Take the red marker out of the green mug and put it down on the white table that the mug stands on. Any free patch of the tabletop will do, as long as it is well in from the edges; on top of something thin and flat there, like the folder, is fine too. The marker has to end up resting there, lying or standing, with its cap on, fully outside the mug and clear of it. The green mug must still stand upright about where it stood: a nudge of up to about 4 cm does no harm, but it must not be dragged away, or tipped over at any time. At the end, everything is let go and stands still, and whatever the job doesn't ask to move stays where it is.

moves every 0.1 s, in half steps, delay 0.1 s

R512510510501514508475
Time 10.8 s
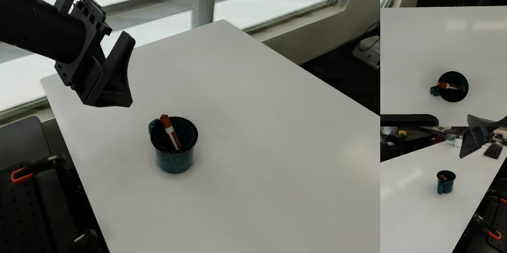C549 R474566326558569543558502418073

R525518523504528516475
R536530529505542524487
R535550530502548533508
R527558526501550536500
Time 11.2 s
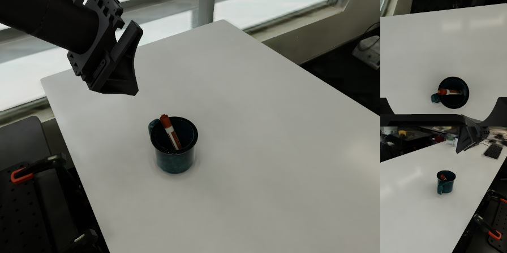C549 R479565330561569539548508413050

R520558518499552539500
R514558514499552539500
R510560511498554541500
R505566509497554544500
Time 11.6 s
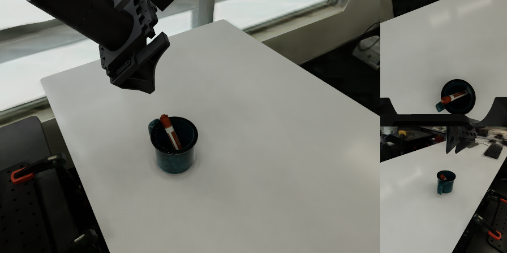C549 R486568335559575529525517405047

R500568506497554544500
R497568503495552544500
R494568502495552544500
R494566500495552544500
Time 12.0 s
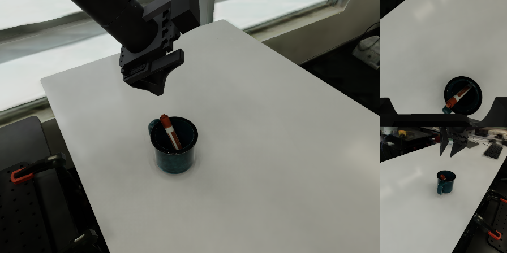C549 R490573339553583519499523403047

R490568495495554544500
R488568492495554544500
R488568490495554544500
R487566488495554544500
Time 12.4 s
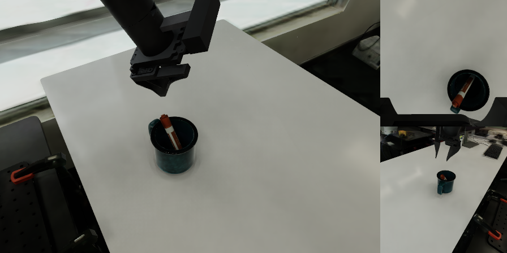C549 R492577343544589511474525407047

R486566484495554544500
R482556481493542539500
R480554482495538538500
R479552484494536536500
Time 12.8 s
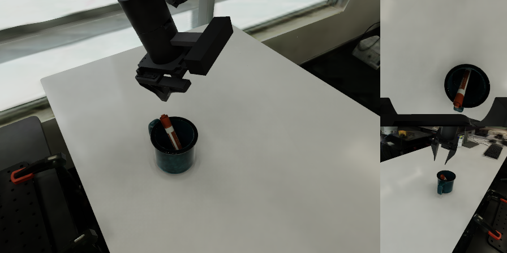C549 R493582343534594504451521415047

R480552486496534536500
R479554484497536537500
R477556485497536537500
R477554485497536537500
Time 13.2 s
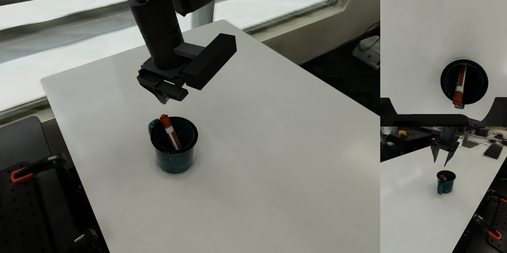C549 R494584343526597501437518424047

R478548487497528531500
R478540487495518527500
R478534487493512522500
R482534487492508520500
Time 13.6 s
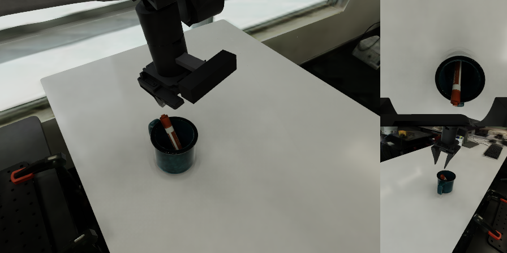C549 R493586343519598501428515432047

R482536487492506520500
R484536487494506517500
R485532488493504515500
R488520490495502510500
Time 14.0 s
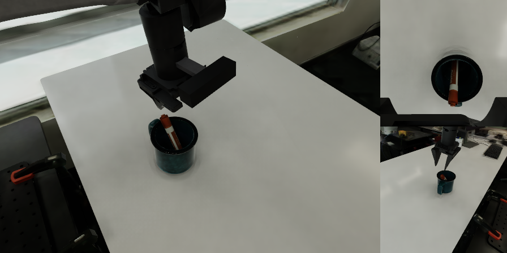C549 R492588342515599499426511433047

R491512493496500508500
R494506496
R497504499
hold
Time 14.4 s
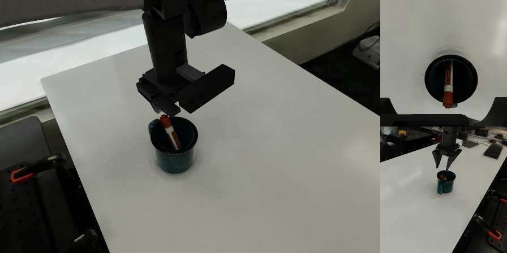C549 R491590341511599497425506434047

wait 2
R499520498497500503500
R497536497496500506500
R496552495493502509500
R498562494493502509500
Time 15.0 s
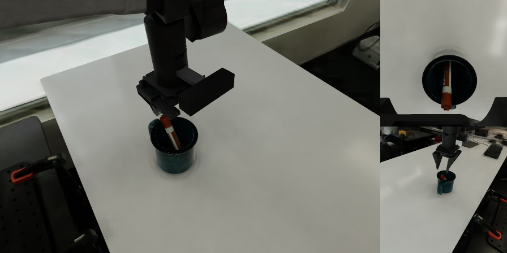C549 R490593341508600496425503434047

R504552499495502504500
R509540501498502501500
R515524505
R517516506502502493500
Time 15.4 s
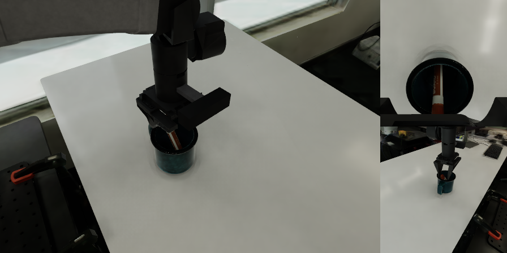C549 R488600339502600491425495434047

R517514505502502493500
R515510505502502495500
R515510505502500495493
R515508505502500495493
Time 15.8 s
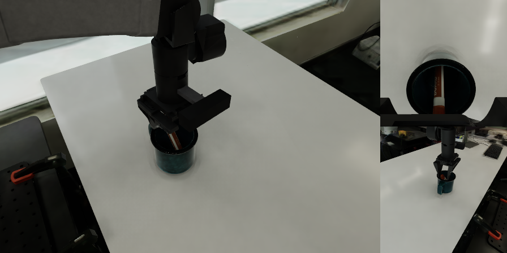C549 R488601340502600491425495434046

R515506505502500493500
R512504504
R508504504
R504502500
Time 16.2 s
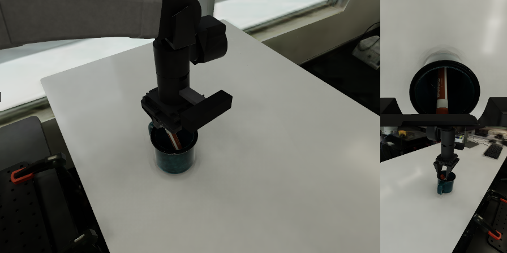C549 R489602340503600492425497434040

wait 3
R503502501499500498493
R503502501499500498493
hold
R496500495
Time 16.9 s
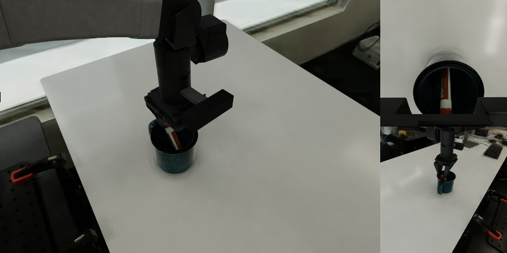C549 R490602341505600494425499434031

R496500495
R496500495
R496500495
R496500495498500501469
R496500495498500501469
